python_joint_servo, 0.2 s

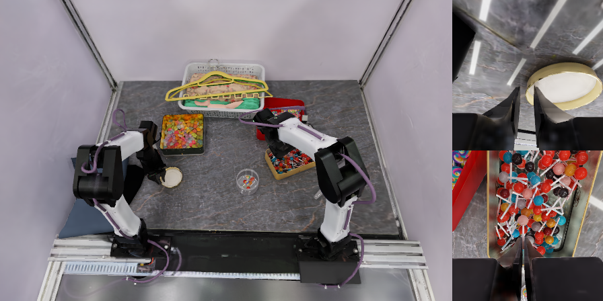R joints 29 107 77 -57 31 91, 333 -175 75, 30 -40 -87, -87 -49 -7, 1. L joints -2 99 55 -46 0 -28, 250 281 19, 0 0 -100, 45 -89 -1, 15. Camera -182 -24 989, 50 5 -87, 3 -100 -4
right.servo_j([0.513, 1.871, 1.343, -0.995, 0.536, 1.585])
right.gripper.move(0.001)
left.servo_j([-0.035, 1.734, 0.962, -0.796, -0.005, -0.497])
left.gripper.move(0.015)

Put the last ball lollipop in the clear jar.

right.servo_j([0.530, 1.828, 1.310, -0.993, 0.537, 1.585])
right.gripper.move(0.000)
